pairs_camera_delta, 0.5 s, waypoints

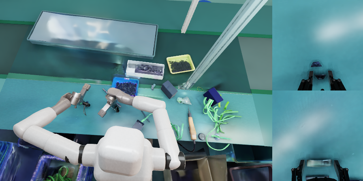R -184 148 1267, -8 45 89, -76 -60 23, 69. L -414 118 1279, 4 25 97, 94 32 -12, 33. Camera 1250, 1 -38 -93

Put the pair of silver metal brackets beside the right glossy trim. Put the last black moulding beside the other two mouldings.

R: position x=+8 y=-7 z=-16 rotation rx=-0.3 ry=-0.3 rz=+0.5 grip=+1 | L: position x=+7 y=-10 z=-17 rotation rx=+0.6 ry=+0.1 rz=-0.1
